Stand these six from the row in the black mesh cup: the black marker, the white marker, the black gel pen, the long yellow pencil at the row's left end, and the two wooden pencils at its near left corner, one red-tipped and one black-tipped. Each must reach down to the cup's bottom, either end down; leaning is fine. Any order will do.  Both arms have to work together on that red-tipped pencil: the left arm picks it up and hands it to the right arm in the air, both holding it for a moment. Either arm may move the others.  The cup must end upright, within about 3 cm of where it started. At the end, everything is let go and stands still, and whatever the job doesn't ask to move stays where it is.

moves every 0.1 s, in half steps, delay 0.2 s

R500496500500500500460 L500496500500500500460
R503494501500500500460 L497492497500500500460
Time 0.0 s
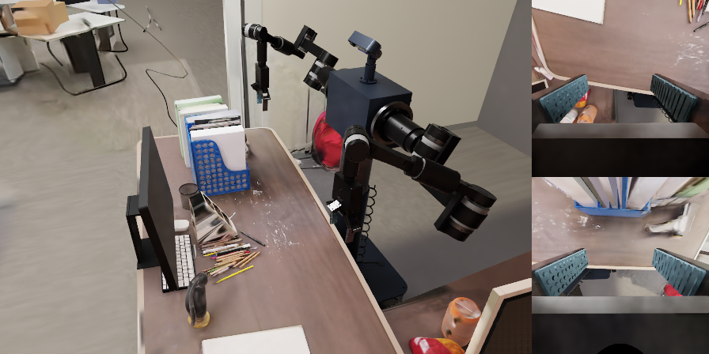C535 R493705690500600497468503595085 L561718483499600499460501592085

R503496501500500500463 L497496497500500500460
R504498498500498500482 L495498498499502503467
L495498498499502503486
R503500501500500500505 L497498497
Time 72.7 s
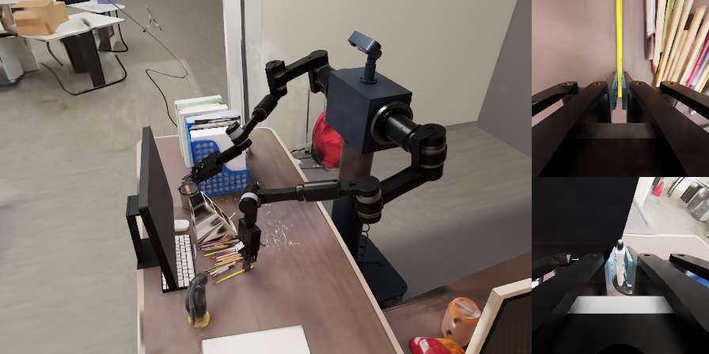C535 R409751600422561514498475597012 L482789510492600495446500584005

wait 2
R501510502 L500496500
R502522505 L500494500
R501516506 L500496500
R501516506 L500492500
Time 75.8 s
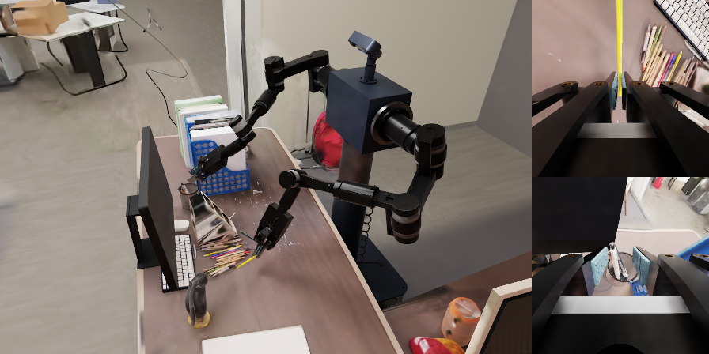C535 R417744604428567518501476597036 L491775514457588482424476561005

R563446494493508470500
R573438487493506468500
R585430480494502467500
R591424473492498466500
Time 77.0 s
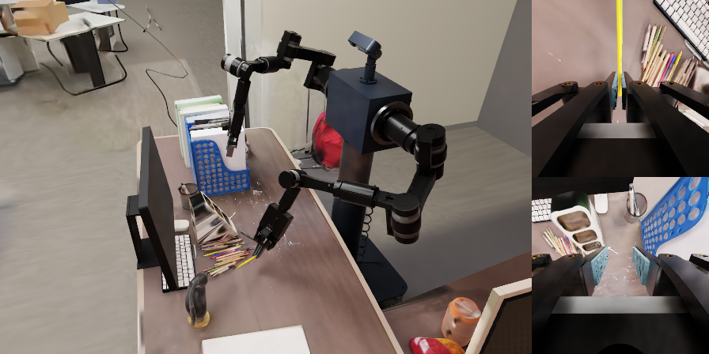C535 R463707592478597505488492599036 L491775514457588482424476561005

hold
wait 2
L483486531495510504500
L447448617488538518500
L424402724482568534500
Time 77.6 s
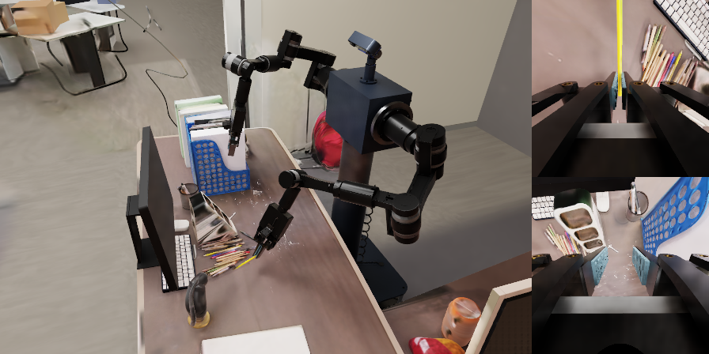C535 R463707592478597505487492599036 L490774515456588481426476563005

L435362798479584546500
L473414687489548529500
L498410684491546528500
L512378735487560539500
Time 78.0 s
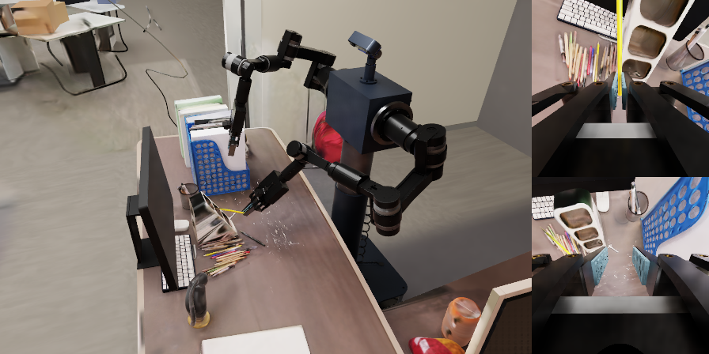C535 R463707592478597505487492599036 L478753564430571500470471591005

L525404690491546530500
L514464572497518512500
L503494512
hold
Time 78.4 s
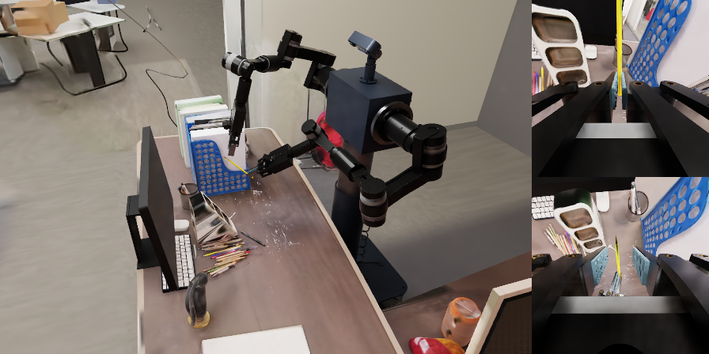C535 R463707592478597505487492599036 L481735598420557518505475597005

hold
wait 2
R497512499500500500496
R494522501
R494526501499500498495
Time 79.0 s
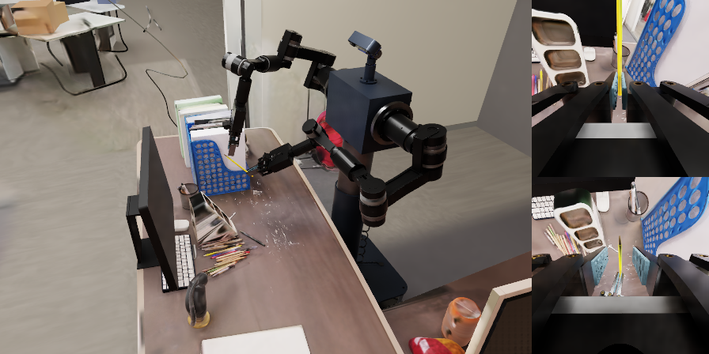C535 R463707592478597505487492599036 L480735597420557518504475597005

R494526501500500500495
R494526501500500500494
R494526501500500500494
R494526501500500500494
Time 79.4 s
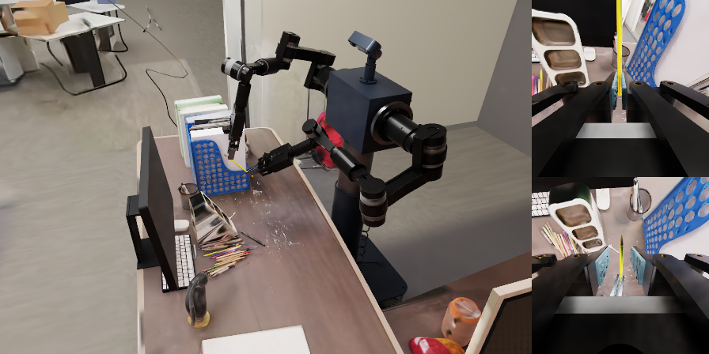C535 R463713592478597505485492599027 L480735597420557518504475597005

R496524502500500500494
R496514502500502500494
R498506501500502500494
R500502500500500500494
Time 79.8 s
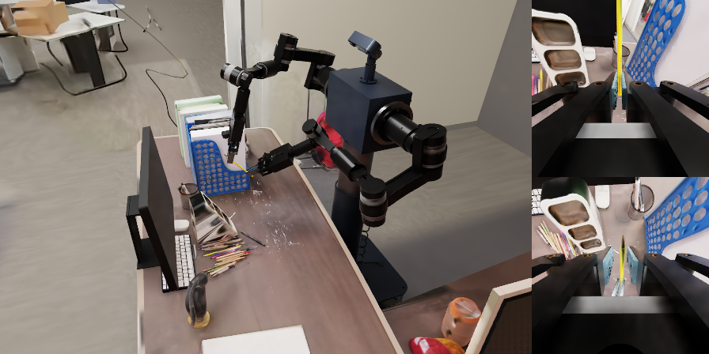C535 R462717592478597505486492599018 L480735597420557518504475597005

R500500500500500500494
R500500500500500500495
R500500500500500500495
R500500500500500500495
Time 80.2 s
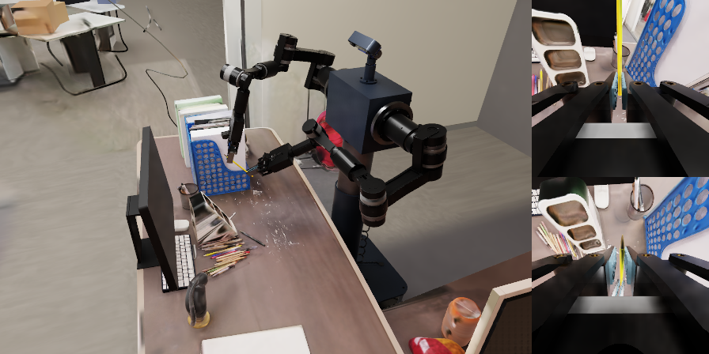C535 R462717592478597505486492599008 L480735597420557518504475597005

R500500500500500500495
hold
hold
R500500500500500500507 L500500500500500500522
L501500502500500500522
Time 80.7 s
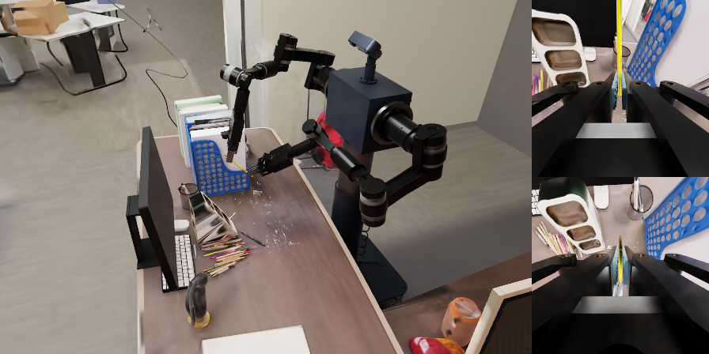C535 R461717592478597505486491599005 L480735597420557518504475597005

R500494500 L506492499500500500516
R500488500 L512484497
R500486500 L514480498
R500486500 L514480496
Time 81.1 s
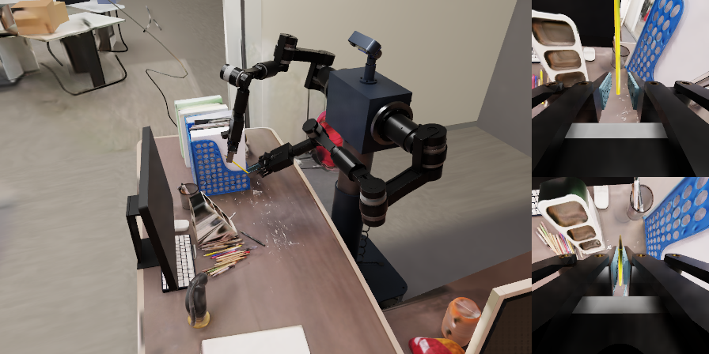C535 R461716592478597505487492599005 L482734597420557518505475597025

R500486500 L514480496
R500486500 L514480496
R500484500 L514480496
R500484500 L514482496
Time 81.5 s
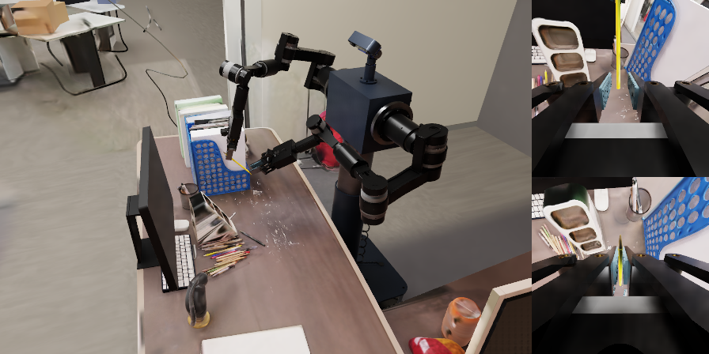C535 R461713592478597505487492599005 L485729596420557518505475597025

R500492500 L507490497
hold
hold
hold
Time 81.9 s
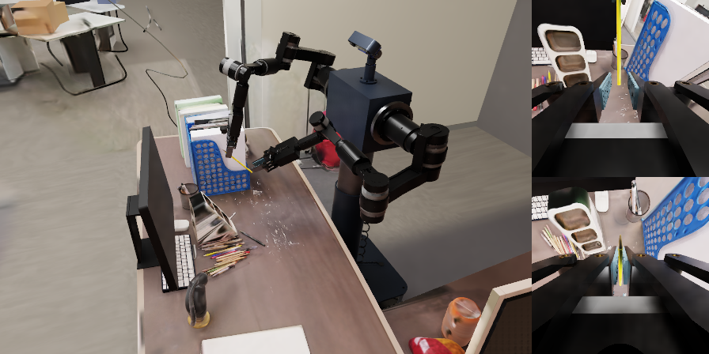C535 R461711592478597505487492599005 L486727596420557518505475597025

hold
R495504502
R475514507503502507500
R448526512505506515500
R428536516505508522500
R414540523505506526500
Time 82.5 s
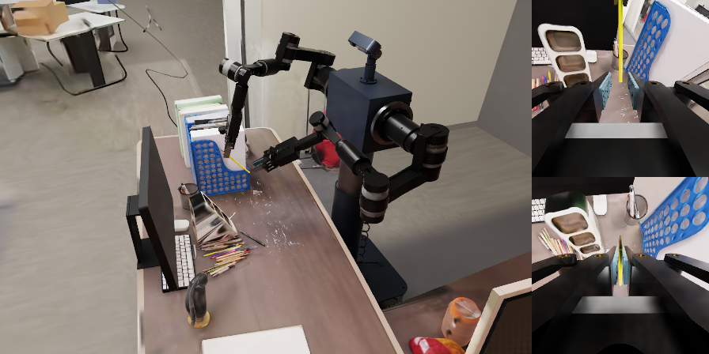C535 R455714594473596508489489599005 L486727596420557518505475597025

R402542526507506530500
R395540525508504534500
R400536520509500535500
R404530516506498534500
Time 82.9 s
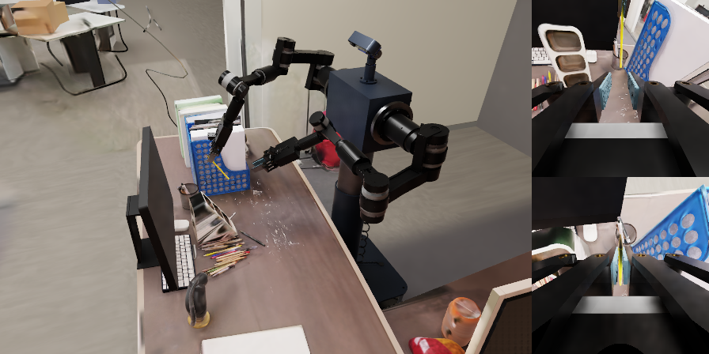C535 R434722599452587514497482598005 L486727596420557518505475597025

R413522510506496534500
R424516505506496533500
R438512499503494527500
R452508495503492521500
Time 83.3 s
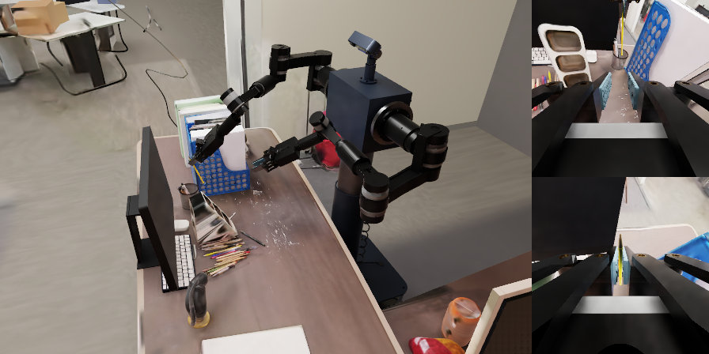C535 R415727601431570516500477597005 L486727596420557518505475597025

R465504496503494516500
R481502497502496510500
R493502499
hold
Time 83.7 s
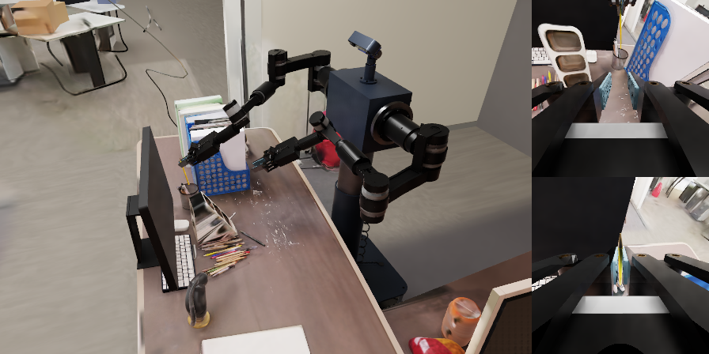C535 R408728600422561514498475597005 L486727596420557518505475597025

hold
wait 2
L496504495501496497500
L486518482508486492500
L475538463517474484500
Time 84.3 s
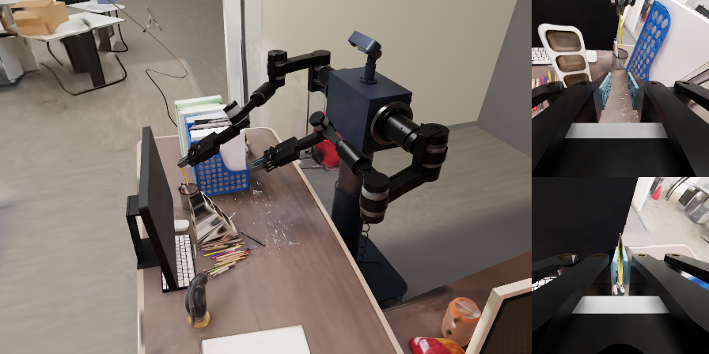C535 R408728600422561514498475597005 L486728595420557518503475597025

L469556446523462477500
L468568433528450470500
L471578425534442468500
L477584418536432467500
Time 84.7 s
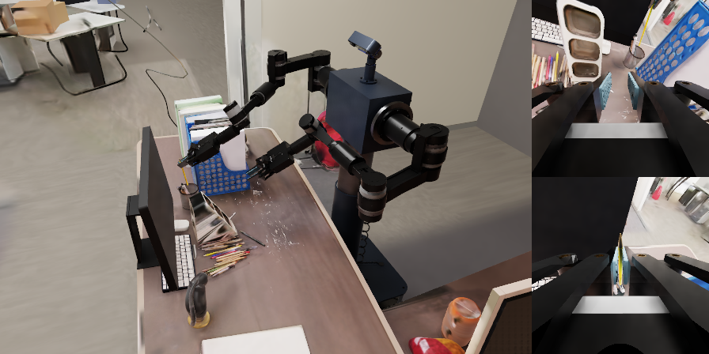C535 R408728600422561514498475597005 L480738584427568506471461587025

L488588418537424464500
L501588423539420465500
L512584429539416465500
L521576438537414466500
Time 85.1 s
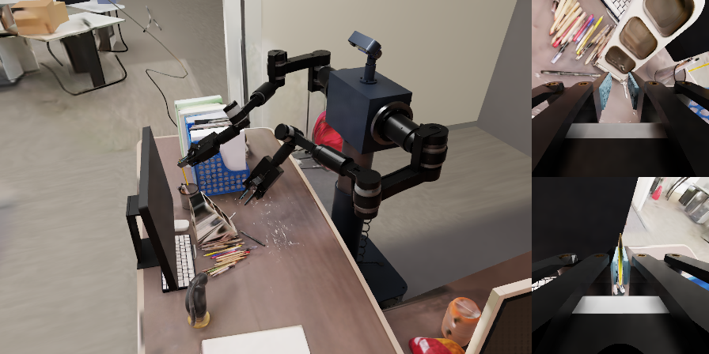C535 R408728600422561514498475597005 L477757566448585492420456541025

L526566451535414469500
L529558461529418472500
L529548472525424473500
L529538481524430476500
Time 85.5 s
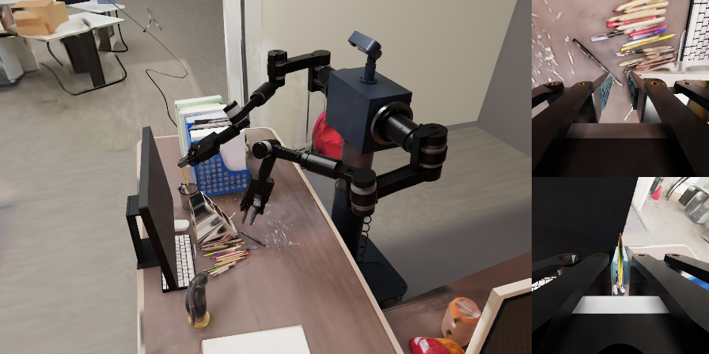C535 R408728600422561514498475597005 L482772553477597492408475470025

L525528487520438480500
L519520494514450483500
L514514498510466489500
L509508500506480493500
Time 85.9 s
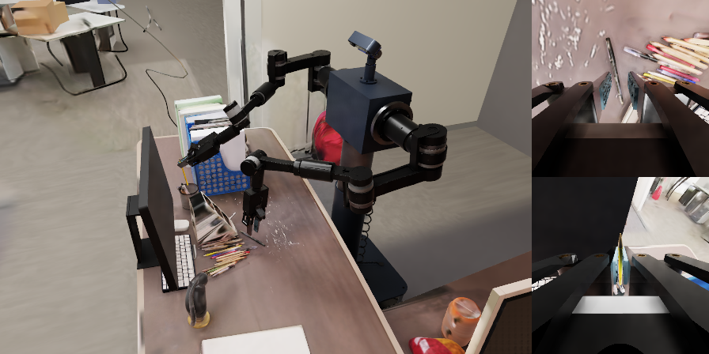C535 R408728600422561514498475597005 L487779550494600500430496428025

L503502501503494497500
hold
hold
hold
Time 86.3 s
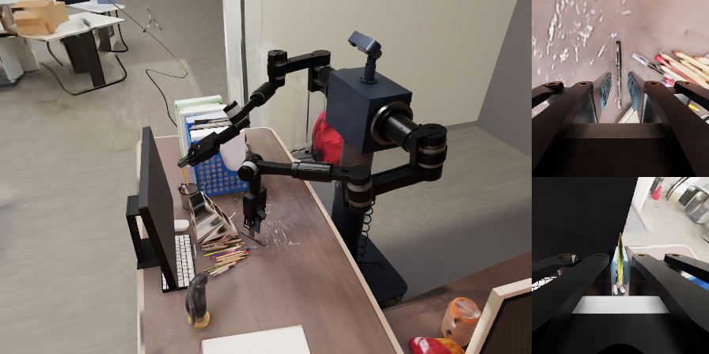C535 R408728600422561514498475597005 L488780550497600503437500422025

hold
R502510504 L500508500
R502520505 L502518499
R501524506 L503520501
R501524506 L503520501
R502524505 L502520499
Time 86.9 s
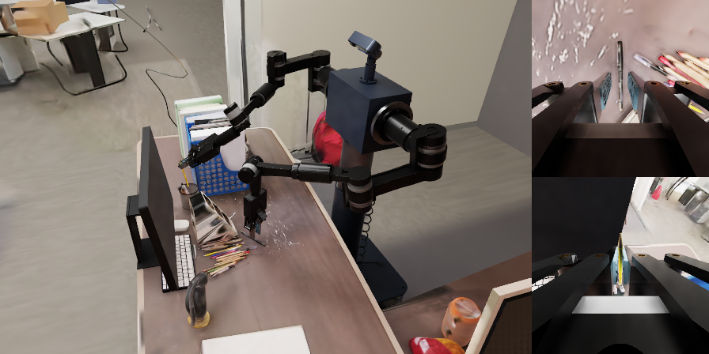C535 R408731601422561514498475597005 L489782550498600503437501422025

R502524505 L500518500
R501524506 L500516500
R501524508 L500516500
R501524508 L500514500500500500495
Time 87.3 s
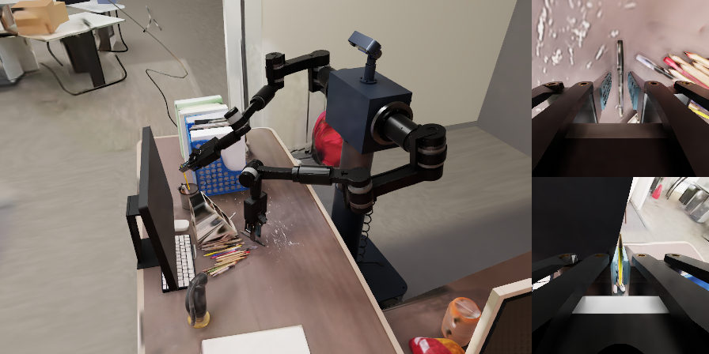C535 R408736602422561514498475597005 L489786550498600503437501422025

R501524506 L501510502500500500495
R502524505 L501504502500500500494
R502524505 L500502500500500500494
R501524506 L498500501500500500495
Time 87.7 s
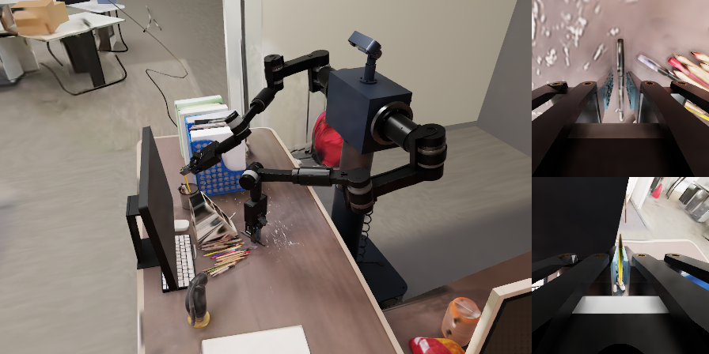C535 R408741603422561514498475597005 L489788551498600503437501422019

R501524506 L500500500500500500494
R502524505 L500500500500500500495
R502524505 L499500498500500500495
R502526505 L500500500500500500495
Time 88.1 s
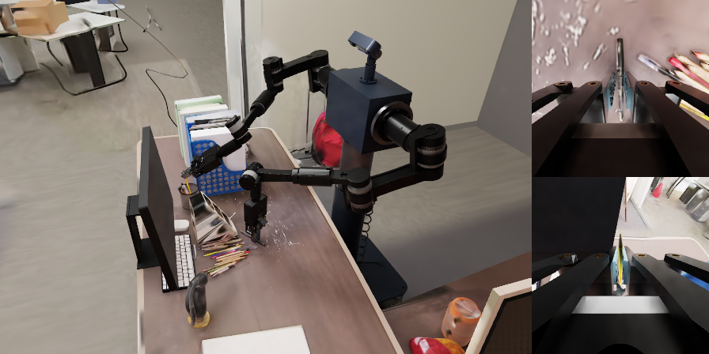C535 R409746604422561514498475597005 L489789551498600503437501422009

R503524507 L500500500500500500495
R503524507 L500490500500500500495
R501524506 L500478500500500500507
R500514504500500500516 L500476500
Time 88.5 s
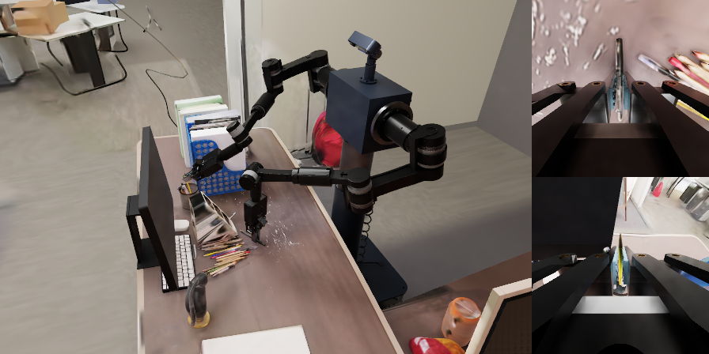C535 R409752606422561514498475597005 L489788551498600503437501423008

R500504500500500500516 L499474498
R500500500500500500512 L500486500
L500490500503502501500
L500486500507502501500
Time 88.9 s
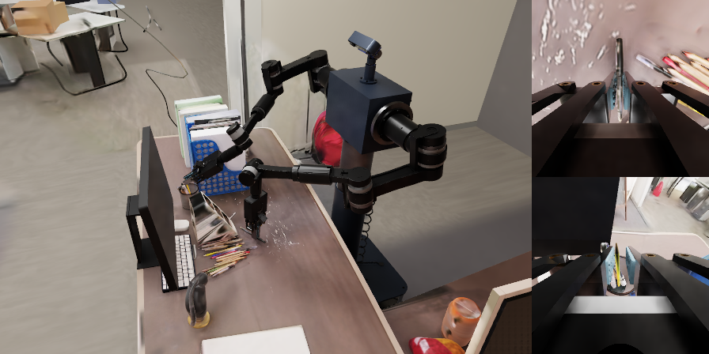C535 R409753606422561514498475597018 L489783550498600503437501423008

R504490498 L502486499507502501500
R510482498 L502486499508502503500
R513478499500500500520 L500484500508500503500
R511478500500500500520 L501484497507500501500
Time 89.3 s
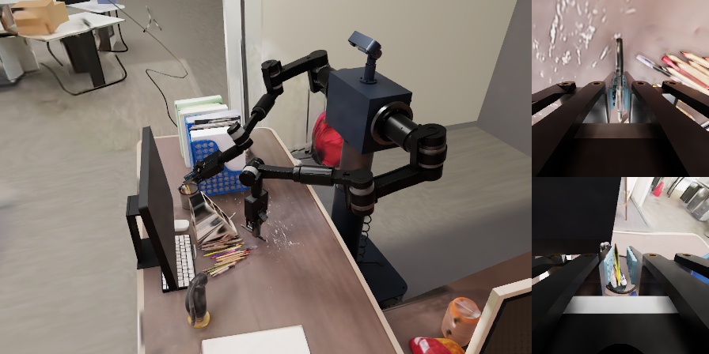C535 R410752606422561514497475597018 L490781551497600508435504424008

R510478498500500500515 L500484500507502501500
R510478498500500500505 L500486500508502503500
R511478500 L500486500510502502500
R511478500 L501484497509502500500
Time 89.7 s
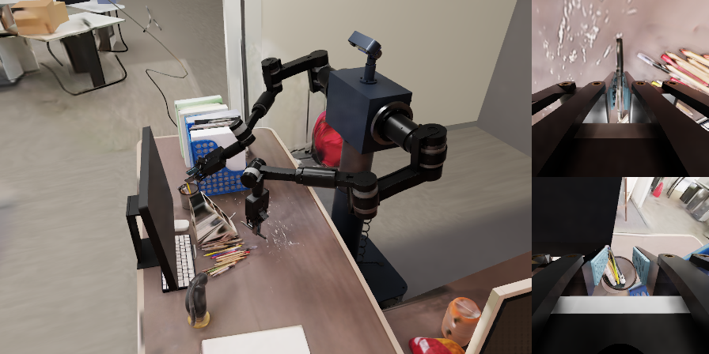C535 R413747605422561513497475597036 L490778551495599514435508425008

R504488500 L500490500
hold
hold
hold
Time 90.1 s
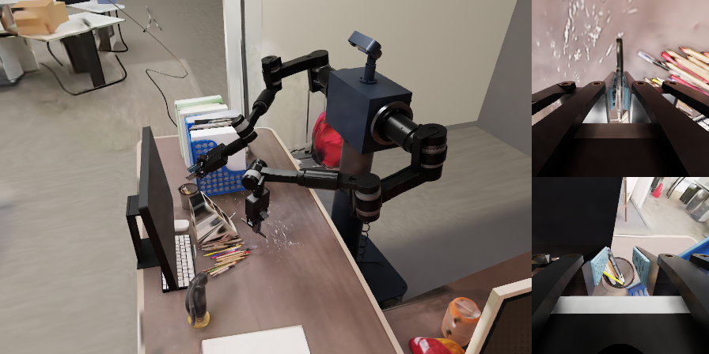C535 R414745605422561513497475597036 L490776551495598518434510426008

R505496496497502499500
R519484483487504495500
R537470466474504492500
R555458456466506487500
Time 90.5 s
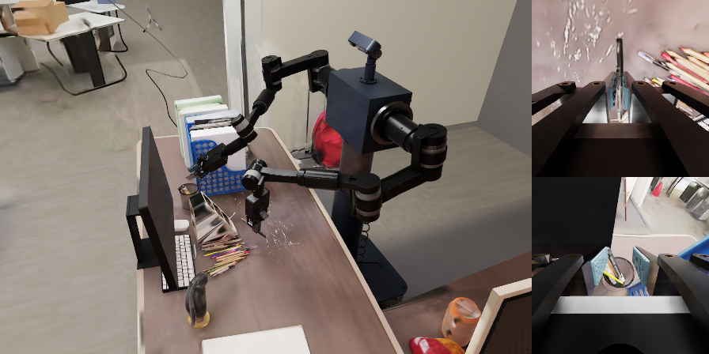C535 R416743604423563512499480598036 L490776551495598518434510426008

R572446451460508483500
R589438450458510479500
R607436455459510477500
R620436464463508475500
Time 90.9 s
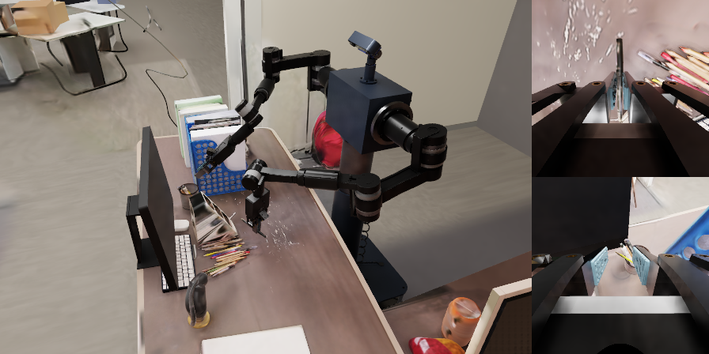C535 R432733592432573496505510599036 L490776551495598518434510426008

R623442476469508474500
R617448488474508476500
R604460498480506480500
R580472504486506484500
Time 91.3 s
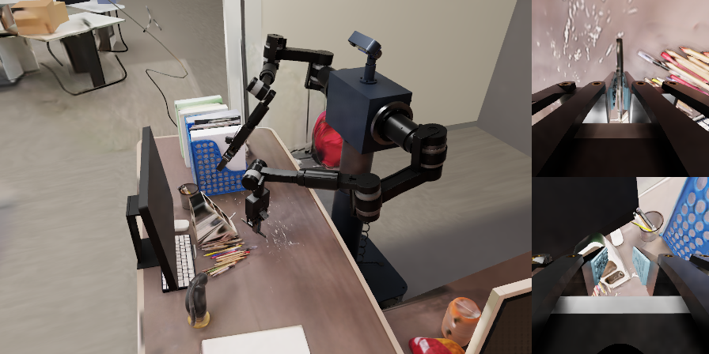C535 R459721586447582480516532593036 L490776551495598518434510426008

R547484503493504490500
R516494502
hold
hold
